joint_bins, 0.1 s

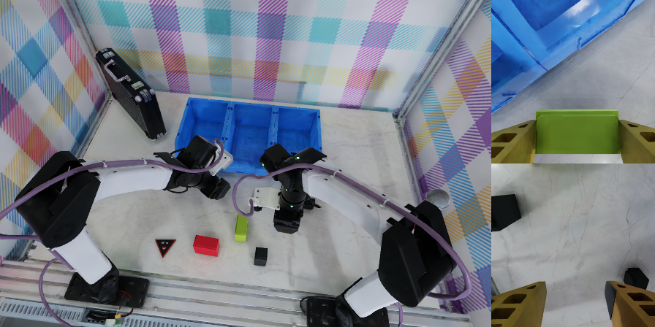R joints 40 90 67 -67 1 -45, 208 -135 110, 1 -1 -100, 100 -8 1, 48. L joints -35 96 53 -15 1 1, 324 74 63, 42 -32 -85, -60 -80 1, 63. Camera -128 -44 833, 57 4 -82, 10 -99 2

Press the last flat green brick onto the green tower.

118 132 132 128 128 118 128 127 126 128 125 132 134 150
